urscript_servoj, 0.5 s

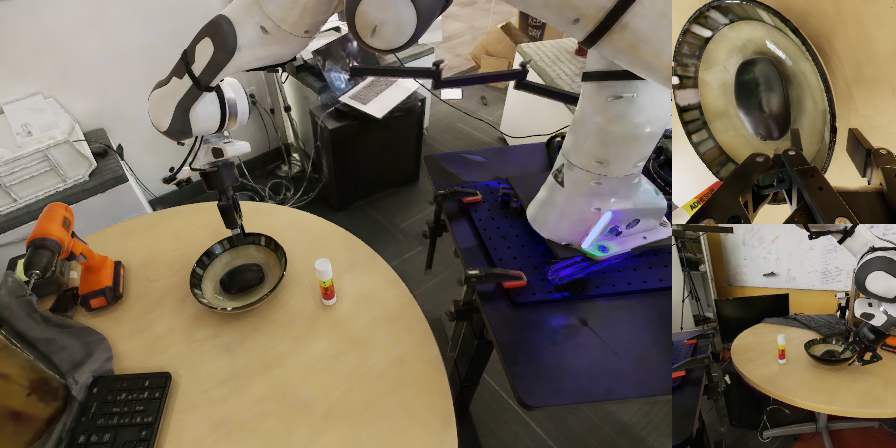R joints -11 65 -15 -71 42 108 126, 639 -139 56, -12 52 -84, 13 -83 -54, 43. Camera 420 451 641, 0 -71 -70, -99 9 -9
servoj([-0.1967, 1.1415, -0.2600, -1.2312, 0.7336, 1.8840, 2.2035])
rq_move(130)

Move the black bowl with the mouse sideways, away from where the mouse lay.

servoj([-0.2033, 1.1549, -0.2486, -1.2273, 0.7517, 1.9215, 2.1875])
rq_move(255)
